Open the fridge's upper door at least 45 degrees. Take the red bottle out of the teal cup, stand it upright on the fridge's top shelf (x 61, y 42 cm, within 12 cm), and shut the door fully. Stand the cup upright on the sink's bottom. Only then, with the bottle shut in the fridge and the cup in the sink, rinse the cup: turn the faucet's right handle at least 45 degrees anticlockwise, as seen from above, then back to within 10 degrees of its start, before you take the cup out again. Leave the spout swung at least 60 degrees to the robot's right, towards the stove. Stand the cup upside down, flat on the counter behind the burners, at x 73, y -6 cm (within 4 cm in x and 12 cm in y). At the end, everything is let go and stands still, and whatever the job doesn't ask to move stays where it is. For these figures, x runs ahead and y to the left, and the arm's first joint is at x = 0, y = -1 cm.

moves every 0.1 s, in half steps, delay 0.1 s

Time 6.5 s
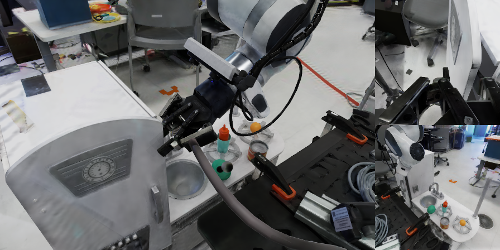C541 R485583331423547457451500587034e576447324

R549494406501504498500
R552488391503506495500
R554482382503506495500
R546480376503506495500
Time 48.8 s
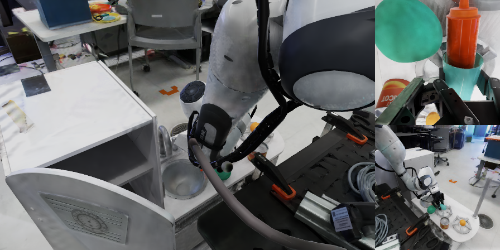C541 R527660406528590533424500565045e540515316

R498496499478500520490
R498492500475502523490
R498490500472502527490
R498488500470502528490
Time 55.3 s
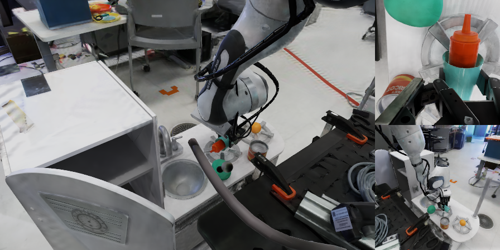C541 R534656410509599508430501572045e555502339

R481528507504492499490
R479526505504492499490
R479526505504492499523
R479526505502492500523
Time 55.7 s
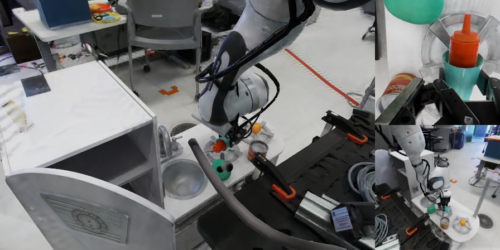C541 R535656410510599508430501571045e555503339

R481524505502494501523
R484520504502496501517
R488512503500498502507
R492504500
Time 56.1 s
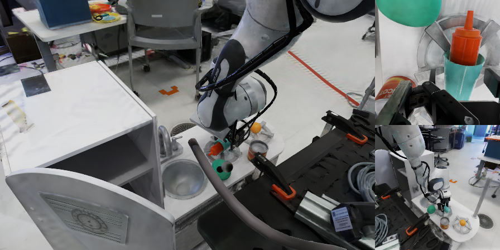C541 R533659411510599510428500569068e555506339

R494498499
R498494499
R500494498
R503496495
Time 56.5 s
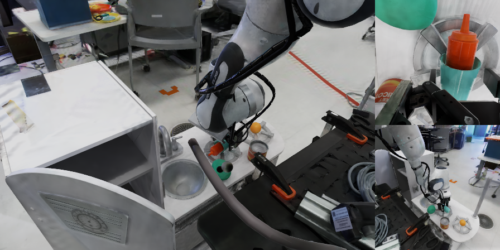C541 R532660412509599511428499569067e555507339

R503496495
R503496497
R503496497
R501494498
R501494496
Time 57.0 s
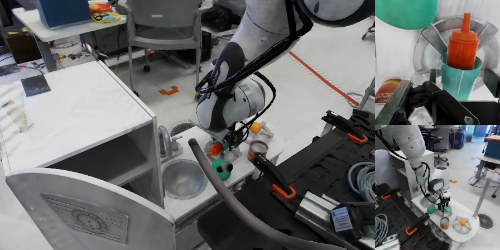C541 R532660412509599510428499570067e555507339

R499494496
R499494496
R501496496
R503496495
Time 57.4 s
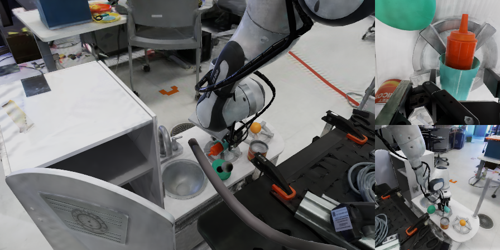C541 R532660412509599510428499570067e555507339

R505498495
R505498495
R505500497
R503500497
hold
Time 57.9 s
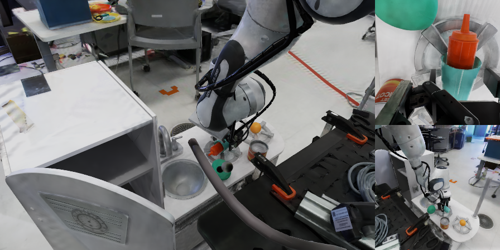C541 R532660411509599510428500570067e555507339

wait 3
R498498500508498492500
R496498499517500484500
R495496497525500477500
R493498498530502472500
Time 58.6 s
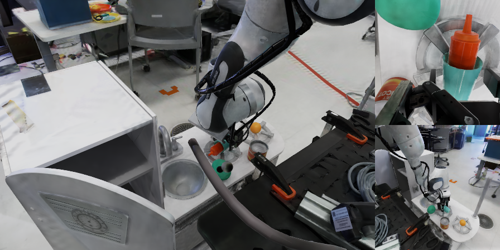C541 R532659411512599512428501569067e553507336

R494502499534500471500
R495506505536500471500
R497510513533500474500
R498514517532500478500
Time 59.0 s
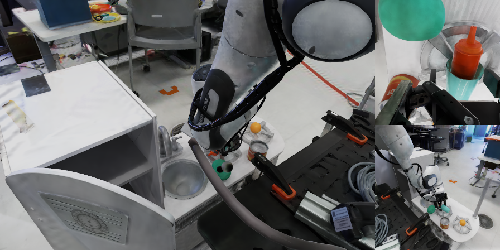C541 R531658408525594523428502569067e544510324

R495514522523500486500
R492512527518498491500
R490512527512498497500
R488508528510498498500e505526503
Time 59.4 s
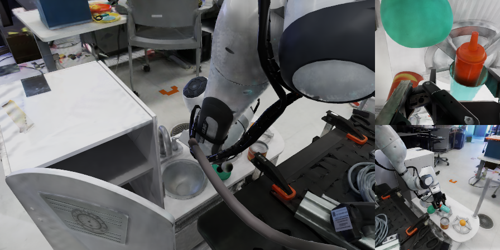C541 R533658407532590530428502570067e540514316

R484506527508498500460
R481508523508500500460
R482508519507500502460
R486510512504498501460
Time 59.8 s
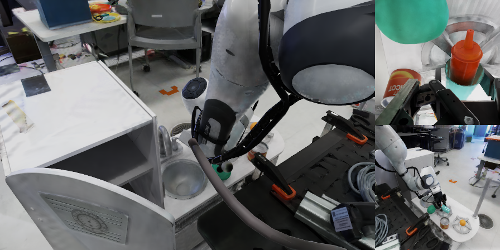C541 R532658409533589533428501570051e540515316

R491508506502498501460
R494506501500498500460
R496504499500500500460
R496504499
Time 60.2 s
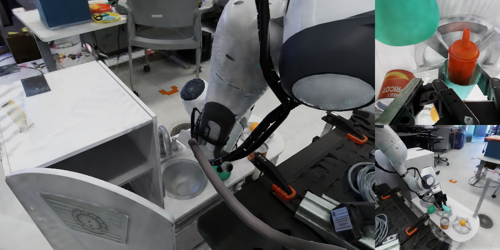C541 R531659410533588534428500570047e541517316

R496504499
R498504499
R498504499
R498504499
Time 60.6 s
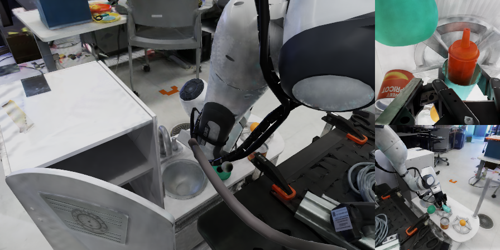C541 R531659410533588534428500570047e541517317

R498504499
R498504499
R498504499
R498504499
R497504497
R497504497
R497504497
R497492497496498507490
R497480497491498513490
R497470495477504526490
R498460490462510540490
R497450486453514551490
R494444485448518556490
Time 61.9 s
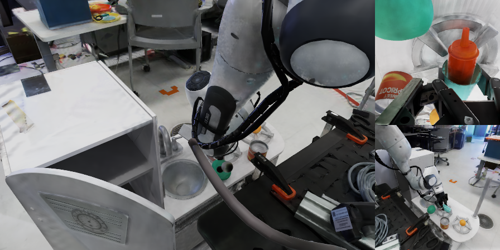C541 R531658412526593526430499571047e545512325

R493442481451522561490
R491444473455524560490
R487450464457526562490
R484452459459528561490
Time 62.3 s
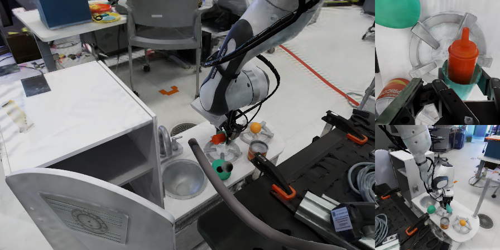C541 R532654414500600503441497581047e563502346

R482454459462530563490
R483456463464532562490
R483458465468532563490
R482462467470530563490
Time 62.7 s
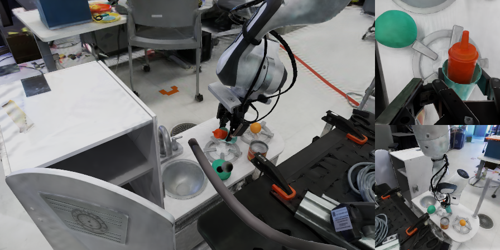C541 R532651413469594488458497591047e585500358

R480476470476528561490
R476486471480528560490
R473496472484526560490
R469500475485526559490
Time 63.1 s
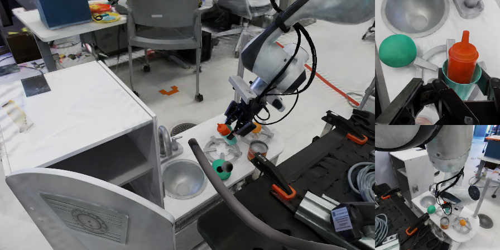C541 R533648413441579485474499597047e607505363

R468500479488526561490
R466500488490526560490
R468496493494518545490
R470494497498512527490
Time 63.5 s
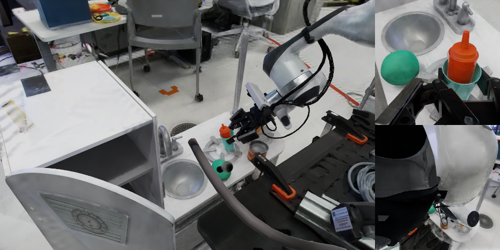C541 R533650410420559489487501599047e623516362

R470494495501506514490
R468496493
R469496491e475494506
R470496489e475490506
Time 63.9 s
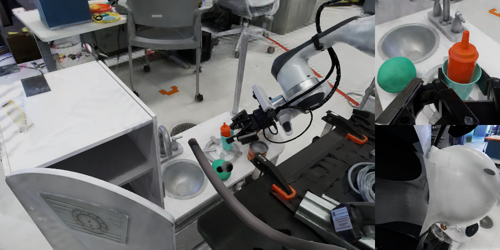C541 R532650411415551492492501600047e628521361

R476496487
R489498490
R502500493
R512498497
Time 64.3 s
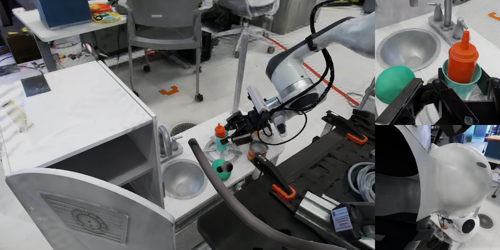C541 R527650410414550492491500600047e625522361

R512496499
R510492500
R504490499
R501490496
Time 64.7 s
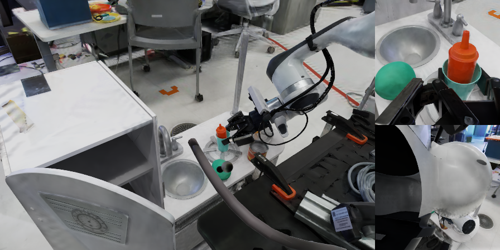C541 R529650411415551493492500600047e624521361

R498494492
R498496490
R500498490
R501498494
